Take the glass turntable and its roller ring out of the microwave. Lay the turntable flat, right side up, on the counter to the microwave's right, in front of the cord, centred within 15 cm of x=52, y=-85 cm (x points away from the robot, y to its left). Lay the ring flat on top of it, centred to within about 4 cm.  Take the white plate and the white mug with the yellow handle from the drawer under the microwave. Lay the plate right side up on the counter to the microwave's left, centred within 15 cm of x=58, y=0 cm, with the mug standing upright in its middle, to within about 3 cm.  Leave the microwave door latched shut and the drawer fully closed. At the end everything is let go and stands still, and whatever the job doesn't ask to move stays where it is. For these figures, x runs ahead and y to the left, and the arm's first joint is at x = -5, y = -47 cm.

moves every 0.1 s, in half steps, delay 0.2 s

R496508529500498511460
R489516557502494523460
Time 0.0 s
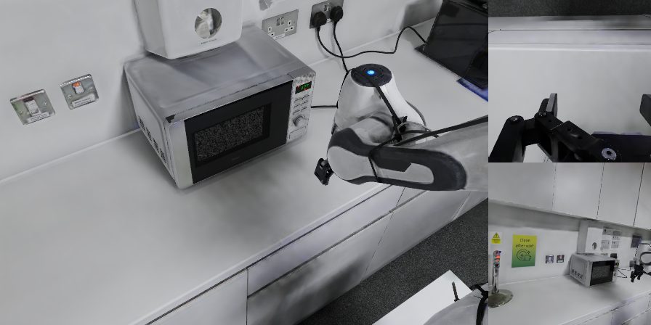C547 R558686414504598519414513450088e603583300

R488522572502492529460
R486528586502490533460
R481528594504490535460
R479522589505492530460
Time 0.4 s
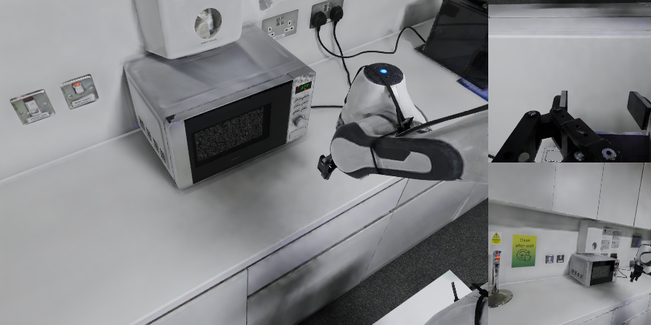C547 R557689422491597521415504448058e603583305

R478522593507492531460
R475522596510492533461
R478520593514492533470
R481518590515494531479
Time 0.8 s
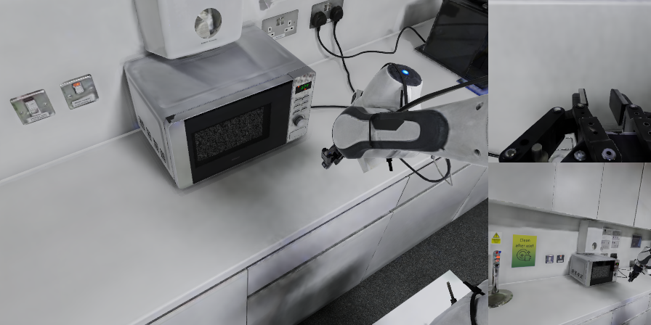C547 R555693433473593524417490445022e600583316

R483516583518496527488
R484512578520498525500
R485512576520498525500
R487510575522498524500
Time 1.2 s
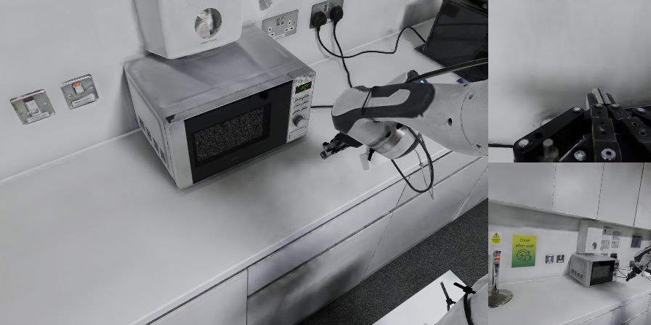C547 R552696443457585530420480443000e596583325

R487512575524500525500
R484514574524500525500
R482516573527500528500
R482516573529500528500
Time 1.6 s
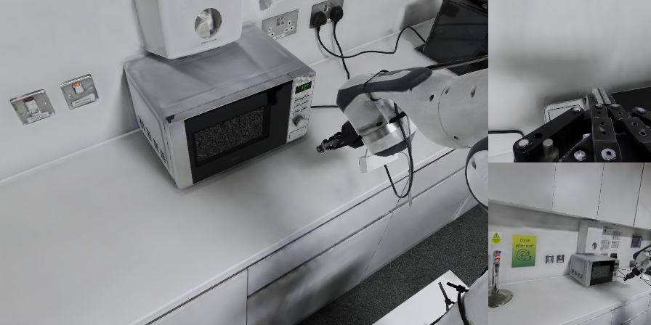C547 R551699451447575539423475442000e591585332

R488512560523500522500
R491510557517500513500
R487506553512498509500
R484504550511498507500
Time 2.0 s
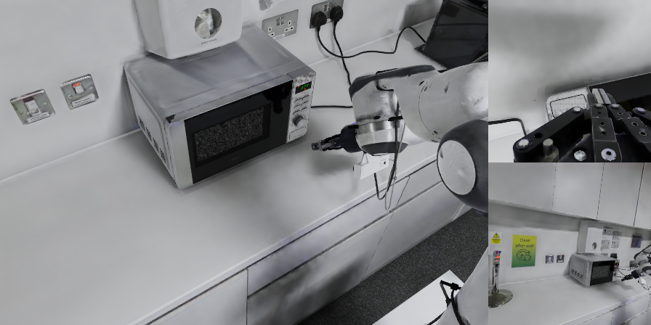C547 R548702457439564546425472440000e587588339

R487504545508500505500
R490506542508500504500
R490504538506500504500
R490504536506500504500
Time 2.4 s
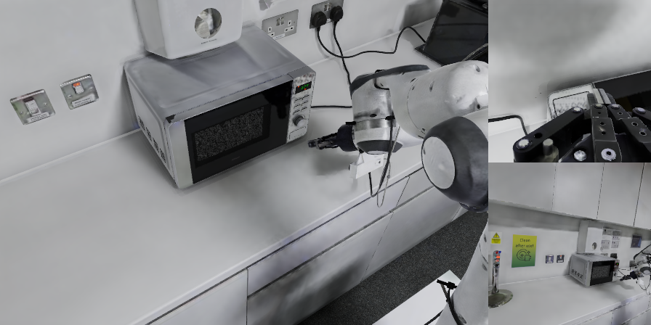C547 R546704461438562548426472439000e584590343

R491502535506500504500
R493502532508500504500
R493500528508500504500
R496498523505500502500
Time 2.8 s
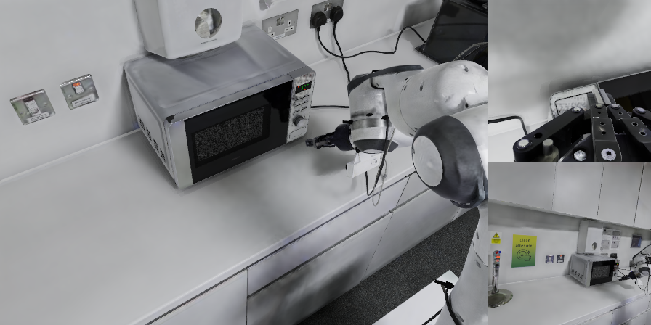C547 R545705464437561548426472439000e582591345

R497496520
R498492518
R498492518
R497494516
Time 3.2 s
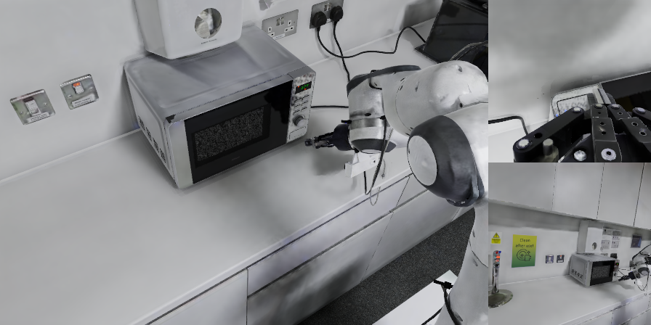C547 R545706465437561549426472439000e581592346

R498496513
R499498509
R498500505
hold
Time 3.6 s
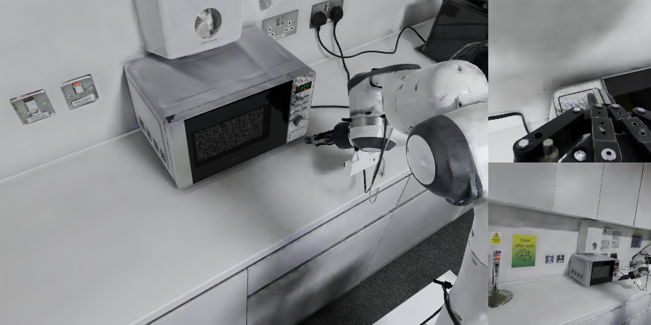C547 R545705467437559550426472439000e581592347

hold
hold
hold
hold
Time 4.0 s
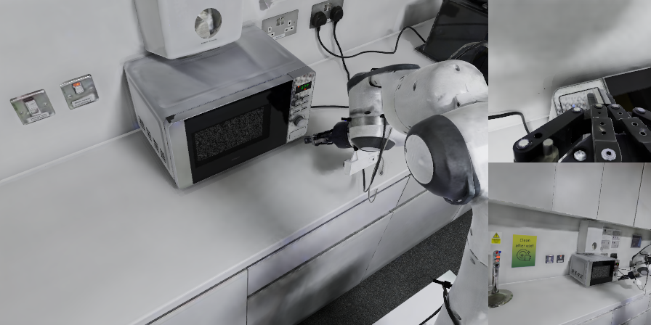C547 R544705467436559550426473438000e580593348

R493508515
R486518531
R486518531
R483520536
R483516536
R481512537
R487508528
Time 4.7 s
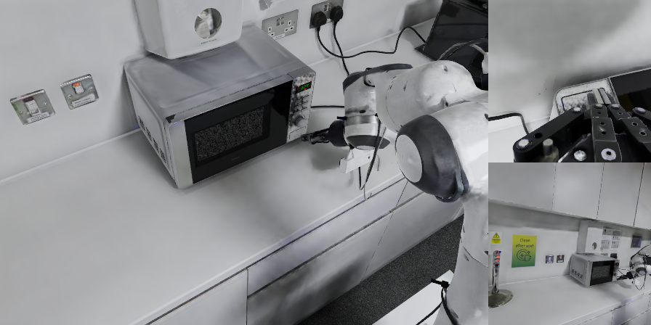C547 R542707471436559550426473438000e578595351

R487504524
R489502521
R489500521
R489500521
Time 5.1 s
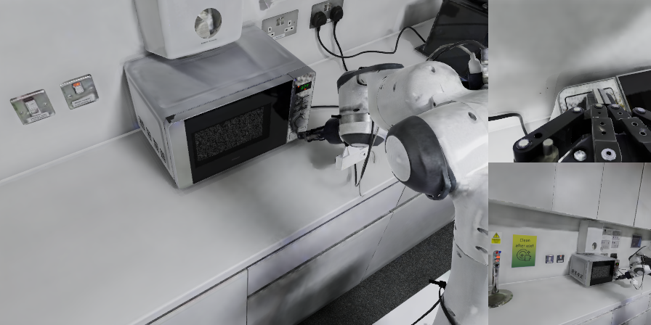C547 R540708475436559550427474437000e577597353

R485500524
R484498527
R485498524
R489498521
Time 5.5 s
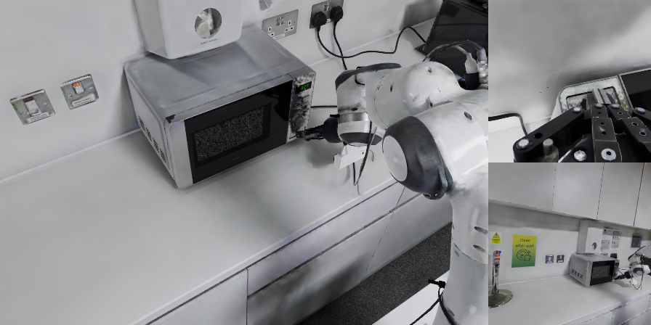C547 R539708476436559550427474437000e576598354

R491498516
R492498513
R492498513
R492498513
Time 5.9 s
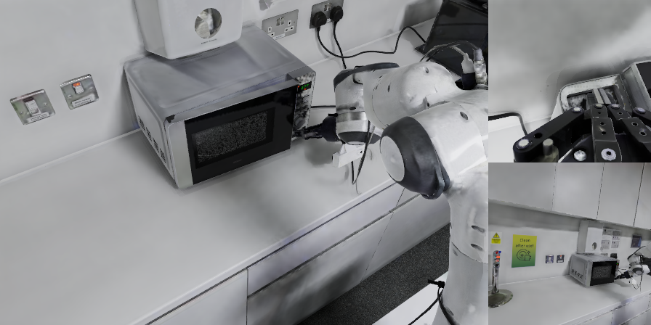C547 R539708477436559550427474437000e575598355

R492498513
R492498513
R492498513
R509498488
R525496463
R534496447
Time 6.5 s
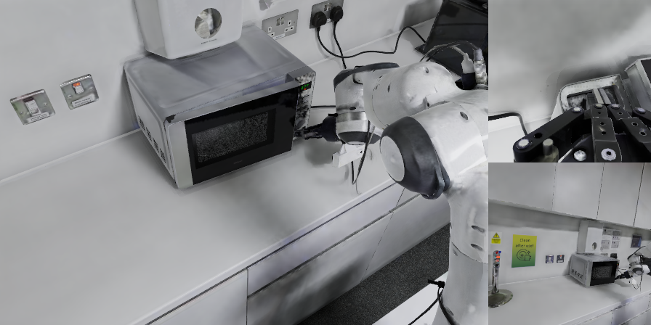C547 R539708477436559550427474437000e576598354

R543470436493504505500
R546442428488508509500
R540410441478512510500
R534390454470516511500
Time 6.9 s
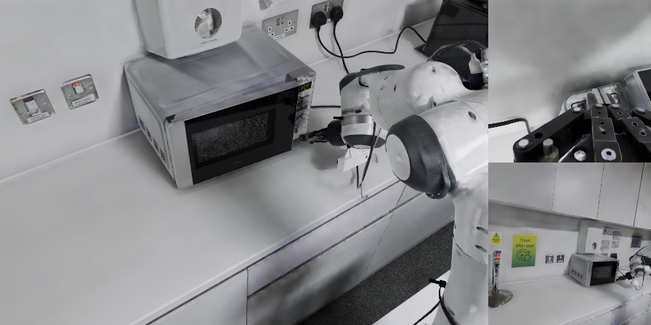C547 R544708473437559550425472440000e579595352

R525380470465520510500
R520384478465524509500
R515394482464524507540
R512400487463526505540
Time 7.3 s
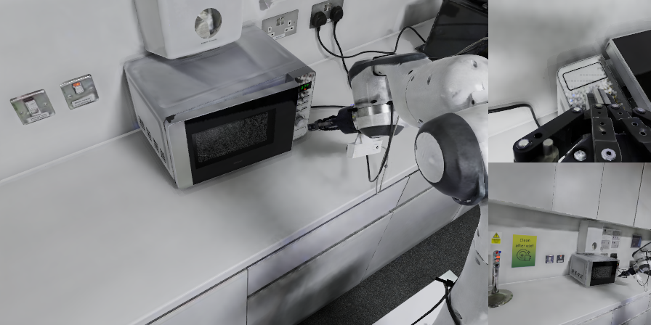C547 R547692471437562546423459450000e585590343

R508400493463528505540
R504398499463528505540
R502394495465528502540
R502392489465528502533
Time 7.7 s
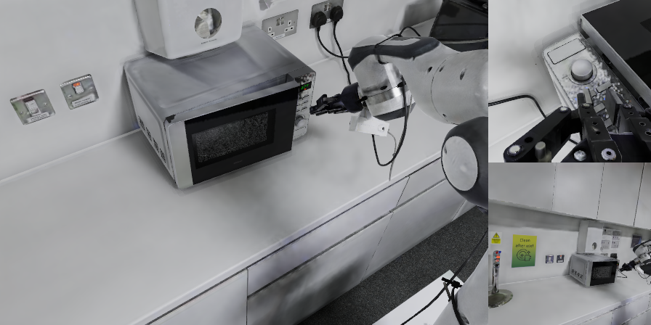C547 R548677471440568542420449468029e590587336

R498400484464530500525
R498408482462532501516
R489426483461536497508
R483440487459538493500
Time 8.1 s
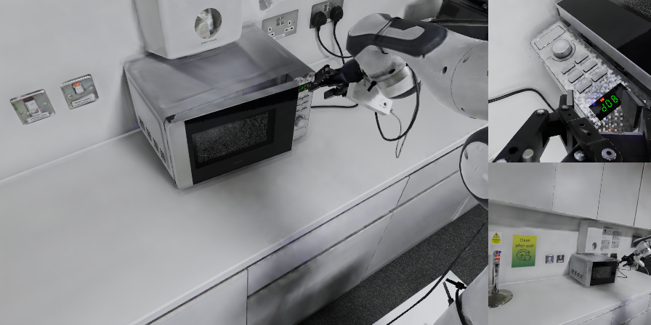C547 R548661471445574539417445488063e593585332

R473456491460540489500
R468466495459540487500
R466478495460542485500
R468486501462544482500
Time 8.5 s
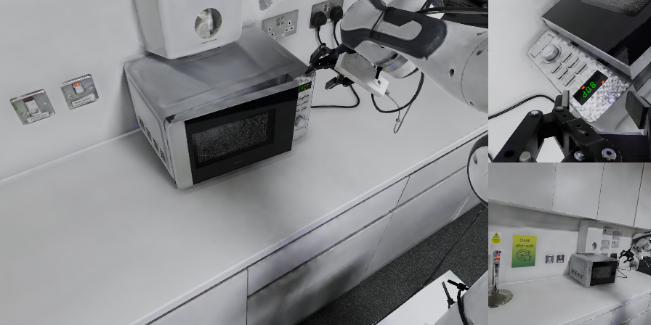C547 R544653469454582533416447513063e593585331

R468492501465546479500
R468494501466548476500
R470492498468548476500
R473490495470550475500
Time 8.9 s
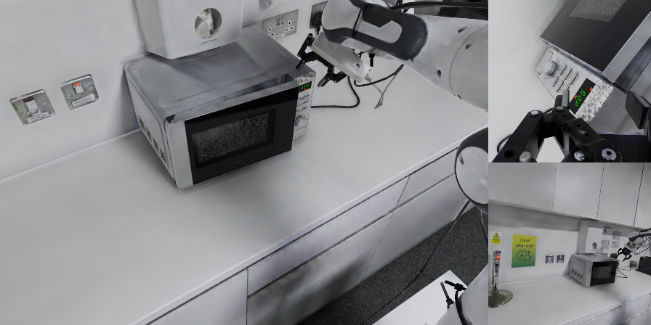C547 R539651467466590526418458538063e589586334

R476488492471550474500
R478486491471550474500
R477490489473552474500
R479494489475552473500
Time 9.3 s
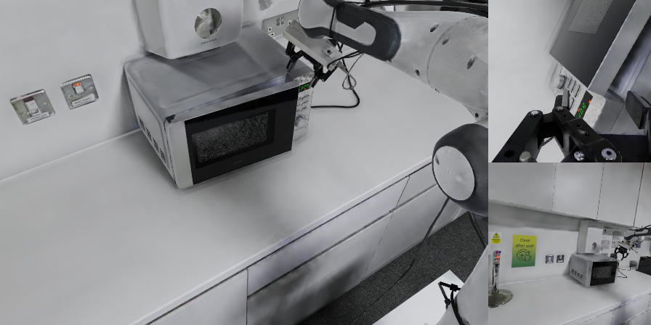C547 R533650464479596517425473561063e584588339

R485516499483540476500
R492532507491528482500
R502540510496518484500
R507534508498512488500
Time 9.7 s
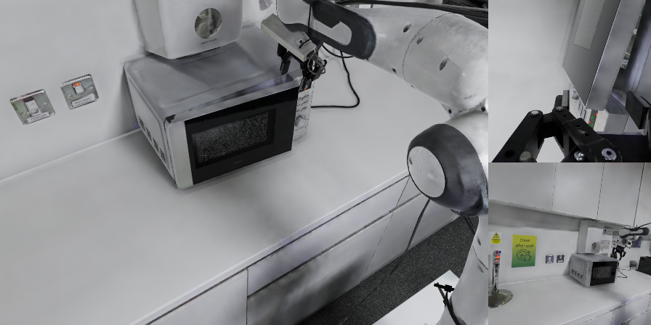C547 R529652463489599509436486576063e579591343

R508524505500510489500
R508518505504508492500
R508514505504508492500
R508516504504508494500
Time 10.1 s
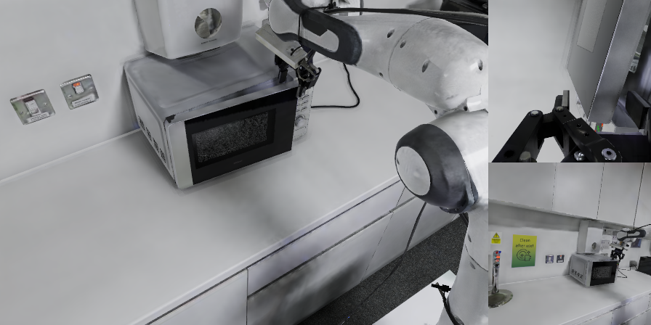C547 R529658463491599507437489577063e576593346

R509518501504508494500
R509520501504508494500
R508520499504508494500
R508514499504506494500
